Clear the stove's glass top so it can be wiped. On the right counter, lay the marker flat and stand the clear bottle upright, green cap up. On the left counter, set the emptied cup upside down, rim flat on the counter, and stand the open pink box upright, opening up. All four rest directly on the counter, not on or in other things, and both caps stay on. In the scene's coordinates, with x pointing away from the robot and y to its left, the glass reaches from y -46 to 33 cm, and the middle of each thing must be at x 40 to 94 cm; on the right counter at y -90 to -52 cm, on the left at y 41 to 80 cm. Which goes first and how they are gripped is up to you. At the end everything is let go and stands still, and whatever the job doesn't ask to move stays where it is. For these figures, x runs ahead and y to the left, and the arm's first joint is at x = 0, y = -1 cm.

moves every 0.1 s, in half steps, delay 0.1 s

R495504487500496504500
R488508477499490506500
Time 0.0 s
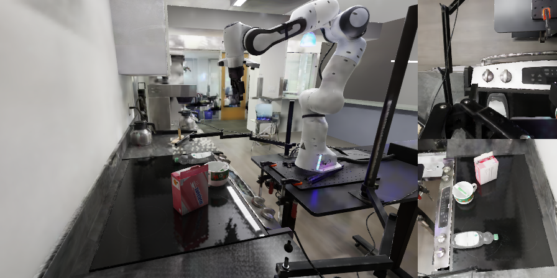C516 R538526524517594530522527406089e645444495

R472520441496476514500
R460530407494464519500
R446540369489460523500
R440546347487460523500
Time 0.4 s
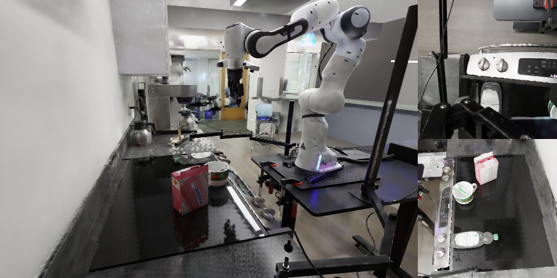C516 R532529516508595531530527408089e645444496

R435548336488466519500
R432550334490474515500
R426554333493482511500
R420560332493486509500
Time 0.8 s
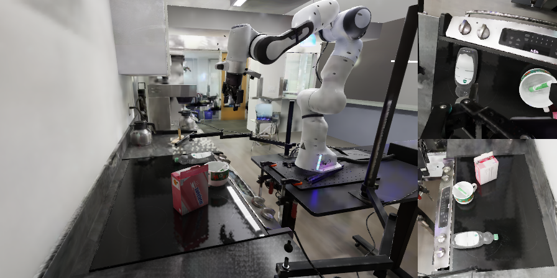C516 R522536492493596526544527414089e642444495

R414562332493488507500
R408558331493488507500
R404558331493490507500
R402558330493490505500
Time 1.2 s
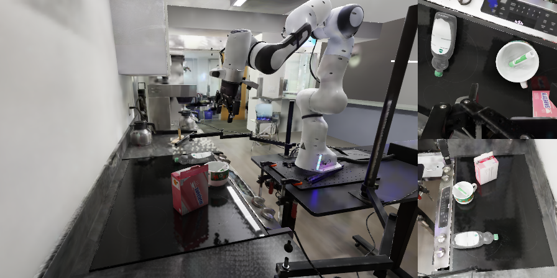C516 R511546465485596523550527418089e626443490

R400560330495490506500
R398562332495490508500
R399562342497490508500
R400564350497490510500
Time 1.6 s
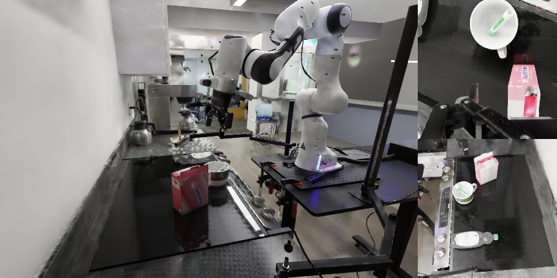C516 R501554443481596518555526420089e611445483

R409560375499490508500
R419554397499492508500
R435542429499494508500
R449532454499496508500
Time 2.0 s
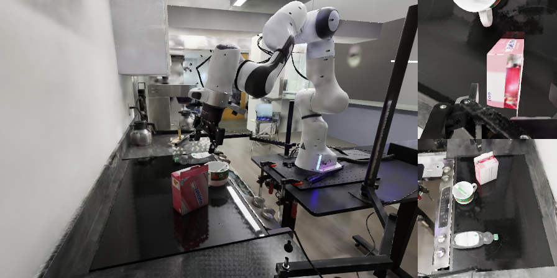C516 R490565424477596515559526424089e596451476

R465516474499498506500
R475502485
R481494492
R485490494
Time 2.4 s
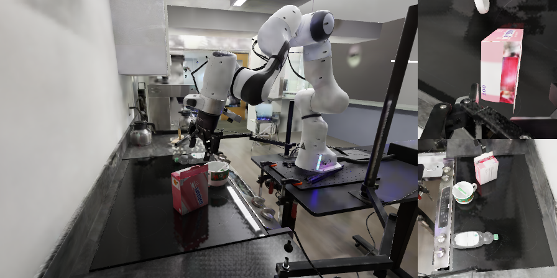C516 R487568421476596514560526424089e591454474

R487492495
R487494495
R490496495
R492498495
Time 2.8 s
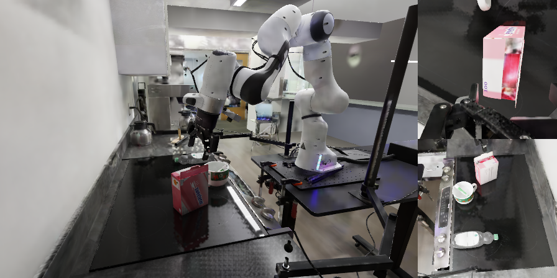C516 R486567421475596514559527424089e591454474

R496500498
hold
hold
hold
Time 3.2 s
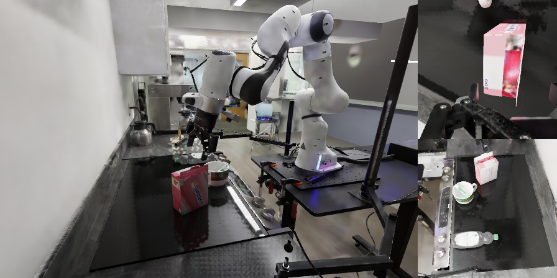C516 R485567420474595515559528424089e591454473

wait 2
R498512504
R493526507
R483558512
R472586517
R468602519
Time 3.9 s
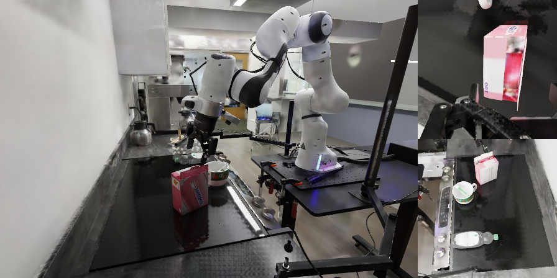C516 R484572422474595516559528424089e588456472

R466606518
R468592513
R471574509
R475548503
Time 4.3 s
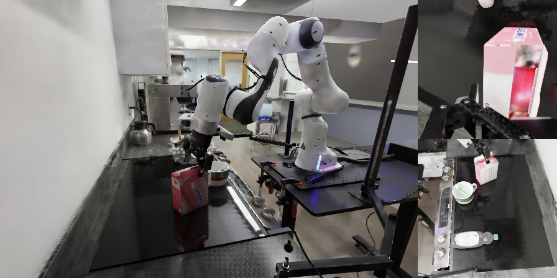C516 R481587425475596516559528424089e581462470

R482530502
R486512500
R490502501
R492498501498502502465
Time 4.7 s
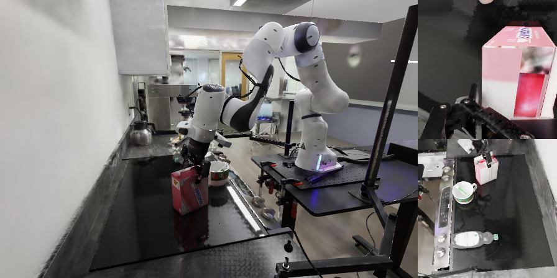C516 R480591425475596516559528424089e578464469

R494496501498502502465
R496498502498502502467
R498500502498500502477
R502494502498500500483
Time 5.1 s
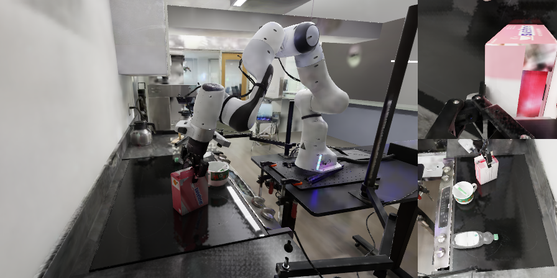C516 R478591425474595515558528424070e578464469

R502486500498500500483
R504464502500500500483
R504442502
R504434502
R510432505
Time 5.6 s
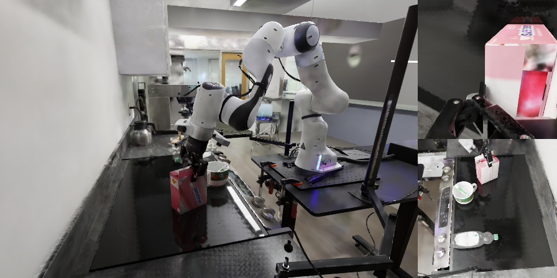C516 R477589424473595515558528424070e578464470

R515448506
R520466504501500494490
R522478504501498492490
R522486504501498492490
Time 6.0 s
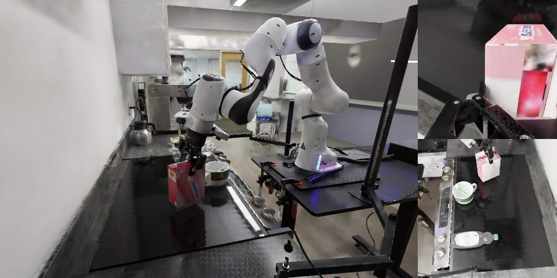C516 R476583424471595515557529423070e580462470

R522486504501498492490
R522486504501498492490
R518486504501498494490
R512486503
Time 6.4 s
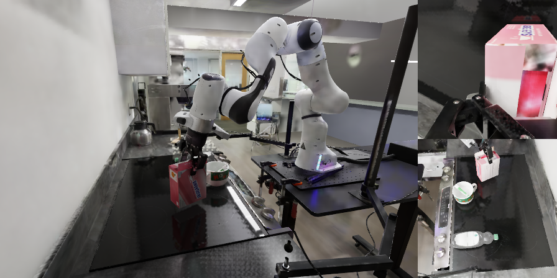C516 R478582424474595515558528424070e581461471

R508492505
R506498505
R506502505
R504504502
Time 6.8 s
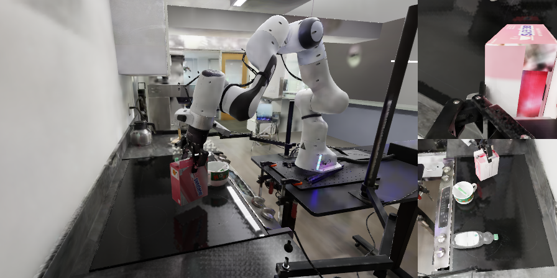C516 R479581425474595515558528424070e582461471

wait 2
R496500498
R496500498
R496500498
R496500498
R496500498
R496500498
R496500498
R501488494498492502490
R505476492498484502490
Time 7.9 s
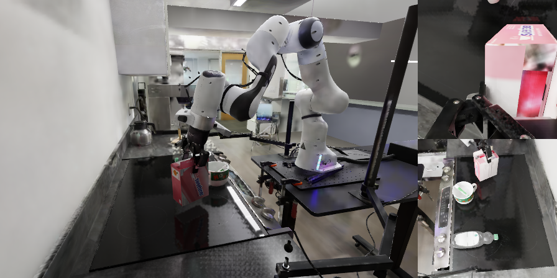C516 R479581425474595515559528424070e583460472

R531450477500462500490
R556428464500444500490
R597414444500426498490
R626408433500414500490
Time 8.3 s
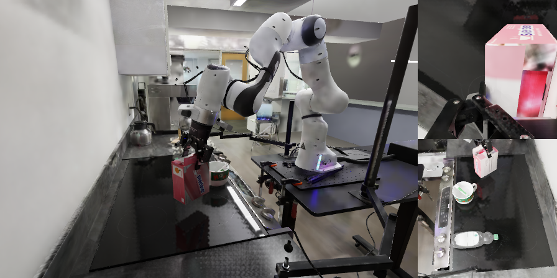C516 R483573418472596508575527440070e588456474

R653424428502414500490
R669444430502418502490
R673474428504428502490
R669494426502436502490
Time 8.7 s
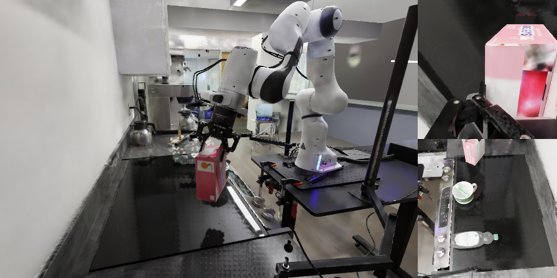C516 R505563404471596495593527476070e602449476

R656516414502446502490
R646528401502452502490
R627540383500458502490
R613548369500462502490
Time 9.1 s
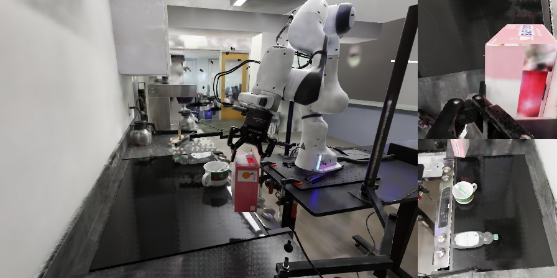C516 R529566389473596488596527502070e610446475

R587556363500468502490
R570566357498472500490
R549570361498478498490
R533572367498480498490
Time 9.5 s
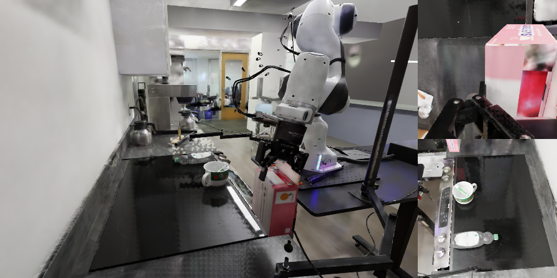C516 R545573373475596485594528519070e606449470

R516576389498484498490
R504578410498486500490
R493580437498492500490
R486578458
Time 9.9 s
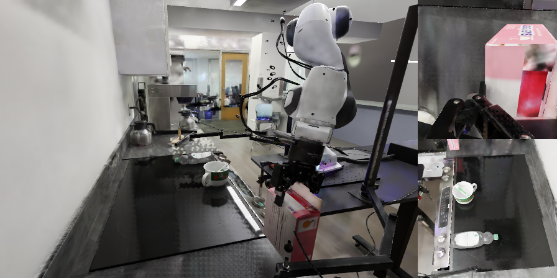C516 R549582362477596483592527527070e599454463

R483564470
R485548474
R487530474
R488516477
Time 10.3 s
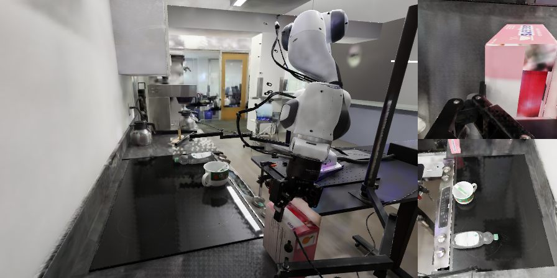C516 R549590360479596482592526528070e594458459

R488510477
R490508479
R490508481
R490510483
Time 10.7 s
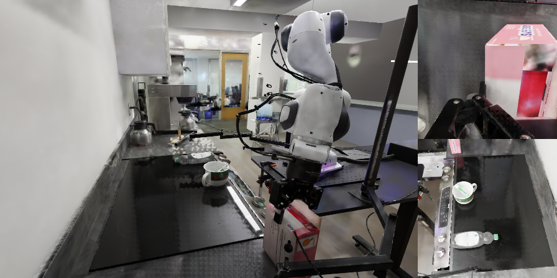C516 R548590359478596482592526528070e593459458

R492510483
R493508487
R497506492498500500519
R498502498498500500519
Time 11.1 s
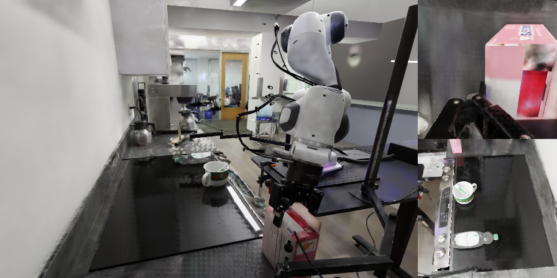C516 R548592357477596482592527527070e592460456

R498498502500500500519
R500498504500500500511
R502498504
R504500504
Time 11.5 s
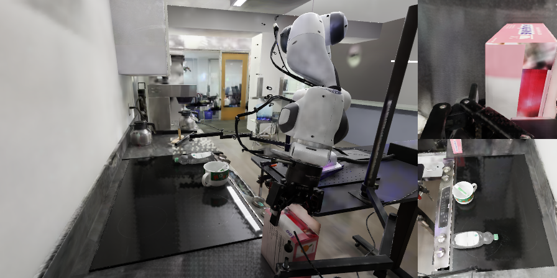C516 R547592357477595481592528527089e592461456

R504500504
R504500504
R504500504
R504500504
R503500506
R503500506
R504500504
R502498504
R502498504
R500496502
R500496502
R504482504
R505470507
R516432516
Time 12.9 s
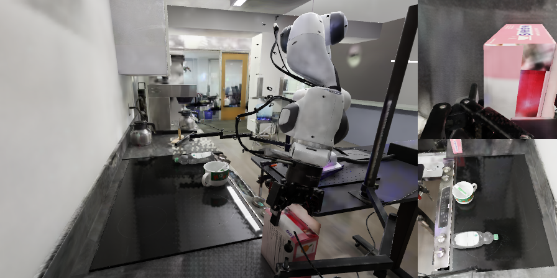C516 R547591357477595481592528527089e593459457

R523402525
R523382545508516497500
R517374562515530496500
R497384598515546490500
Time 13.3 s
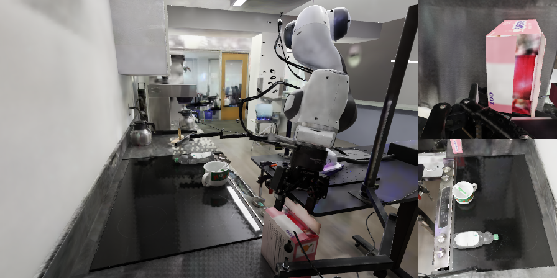C516 R549580358477596482594527522089e598455462

R478398624514558483500
R453424654513564477500
R435444670509566473500
R425462673507568469500
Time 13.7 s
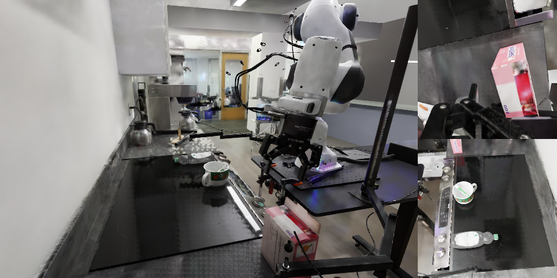C516 R543564378482598496598517490089e610447472

R419474670508570463500
R416492662513572459500
R413504649515574457500
R409516637514566463500
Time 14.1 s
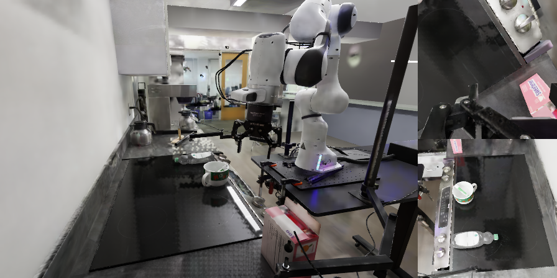C516 R531561404496600505591506459089e611446477

R406528625512558467500
R404540620509546473500
R402544622509540477500
R400542626506534483500
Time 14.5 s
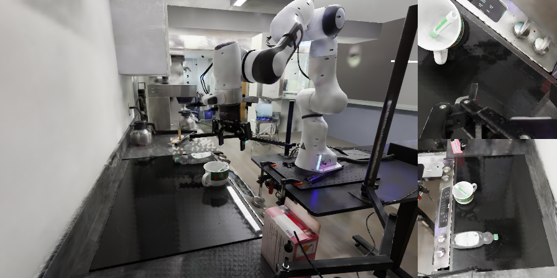C516 R516565431513599512574498433089e601448480

R397540632508530485500
R397538636507526487500
R394538639507524489500
R392540641505520489500
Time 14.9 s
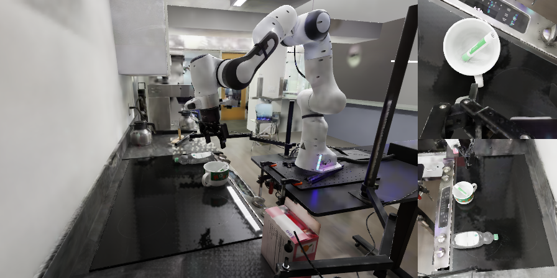C516 R502570454519597512561498421089e591452483

R392542643505518489500
R390544645505518489500
R390546645505518489500
R388548645503518488500
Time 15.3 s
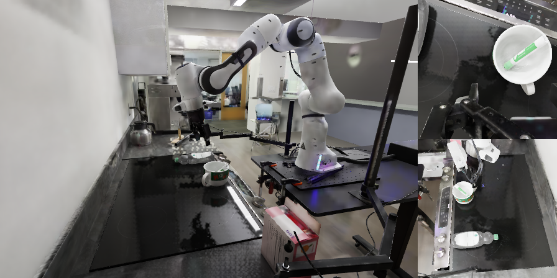C516 R488575478523597512550499413089e580459487

R388550645503516488500
R387554647503516488500
R387556649503516490500
R390560641503516490500
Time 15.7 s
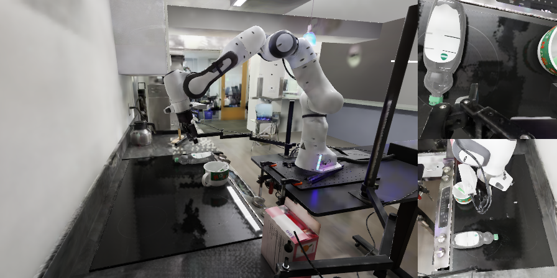C516 R475580502527596512539500408089e568470493

R395562635503516490500
R409560611501516490500
R420560590499514490500
R440554556497510492500
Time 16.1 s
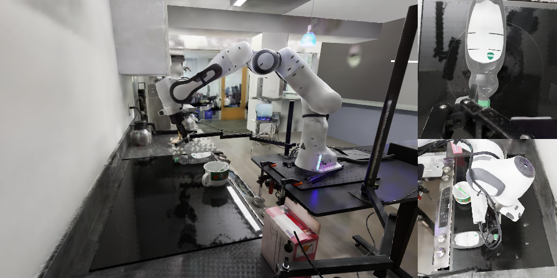C516 R464586522531594512529502404089e557485499

R454548531497506494500
R469538507494502495500
R479524494494500497500
R485516486494500497500
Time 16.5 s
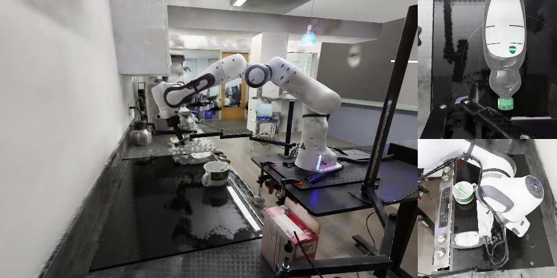C516 R460591528533594511526503403089e552497502

R489510487494498497500
R494510485494498497500
R496512485494498497500
R493512489
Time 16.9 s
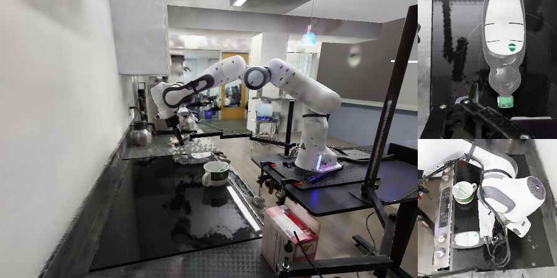C516 R459591527533594510525502403089e552499503

R490506495
R490500499
R494494501
R498494502
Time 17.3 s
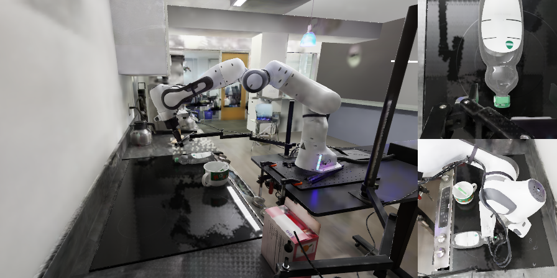C516 R458593526534594509526500404089e551502502

R500494502
hold
hold
hold
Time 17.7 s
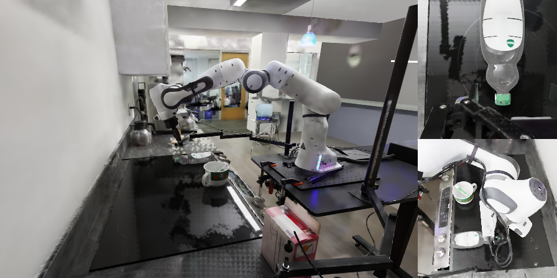C516 R458592526534594509527500404089e551502502

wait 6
R508514501
R514530504
R523564507
R529594511
R535608514
R537610514
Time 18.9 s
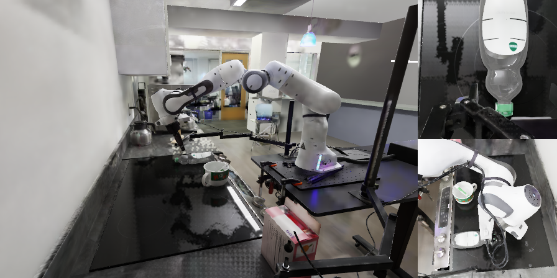C516 R461601527535593509527500404089e551502502

R533592512
R525578509
R515554506
R508536503
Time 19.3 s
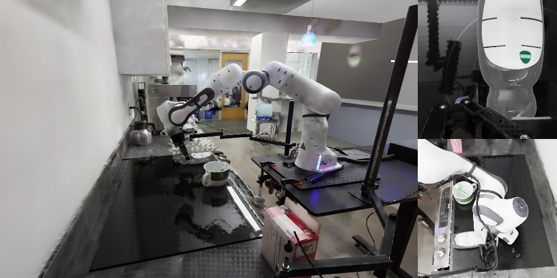C516 R467616529536593509527499404089e551502503

R500520502
R496512502
R494506501502500504460
R492504501502500504460
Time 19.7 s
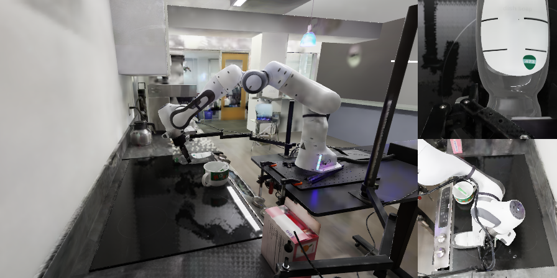C516 R468618529536593509527499404088e551502503

R492504501502500504460
R492504501502500504460
R494494501502500504460
R496482502500500504460
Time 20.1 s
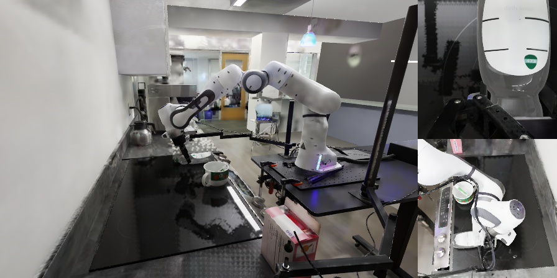C516 R468618529535593509527499404068e551502503

R498448500500500502460
R502416500
R504406498
R512408497
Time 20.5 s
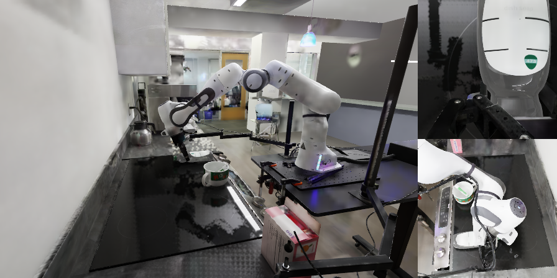C516 R465612530532594509527500404068e552500503

R519436496
R521462496
R521482494
R521490496
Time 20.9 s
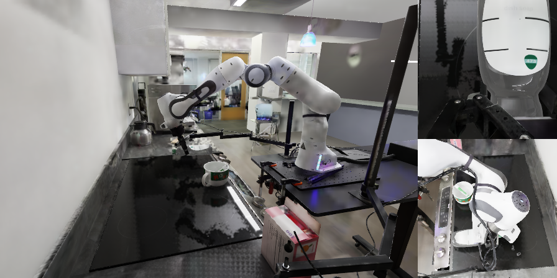C516 R465605530532594509526501404068e553495503

R519490496
R515488496
R512486497
R508486497
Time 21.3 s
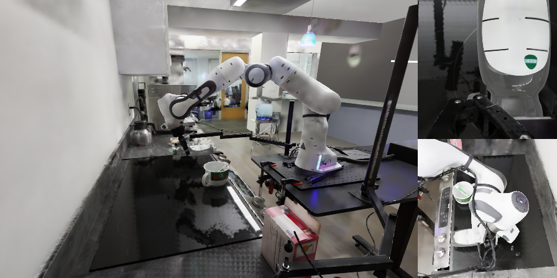C516 R467605529533594509526500403068e553495503

R506490501
R504496502
hold
R500504502
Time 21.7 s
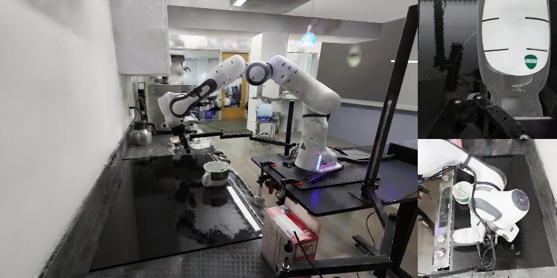C516 R468603529534594509527499404068e554493503

R498504500
R496504500
R496502500
R496502500
R496502502
R496502502
R496502502
R496488500
R498474500502500502490
R504434500503504506490
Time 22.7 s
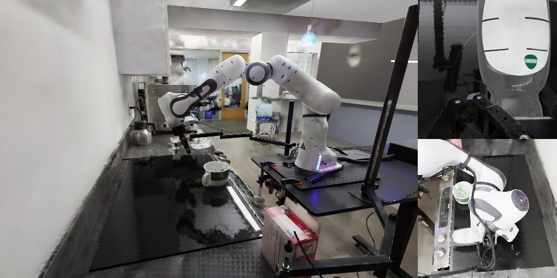C516 R468603529534594509527499404068e555492503

R510396499505508509490
R528352499511518513490
R548322499514526516490
R568308507516534518490
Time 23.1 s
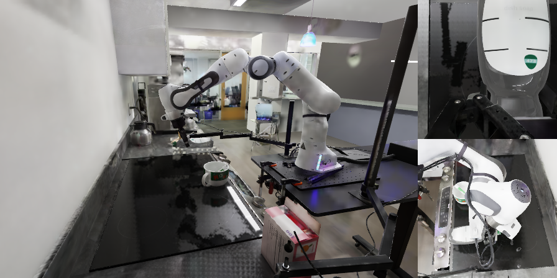C516 R466590530529595510524503403068e558485503

R581308515516538520490
R587318534512540523490
R587328550507540525490
R578350579497538528490
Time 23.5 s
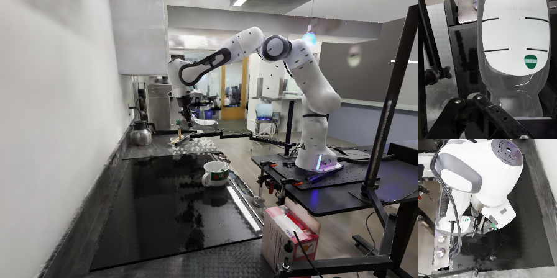C516 R473561534521597512508511401068e573466501

R565368602487536531490
R546398628474530535490
R530422646467524541490
R512450662467514545490
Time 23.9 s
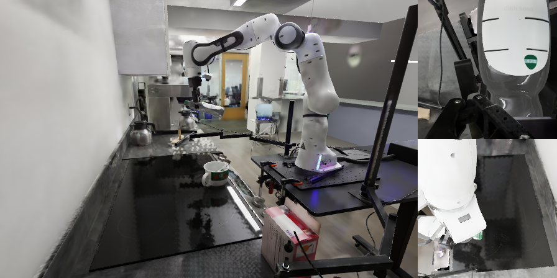C516 R484538553507600503489504401068e588455505

R497472671469510549490
R483494673474504552490
R469508676480502554490
R456526680490500555490
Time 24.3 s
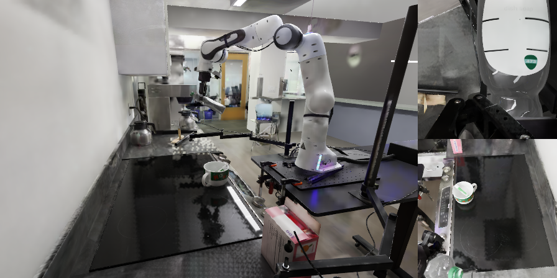C516 R487534576486598490487488402068e592454513

R448540685498502556490
R442556685506502559490
R440566685511502562490
R438576680517504564490
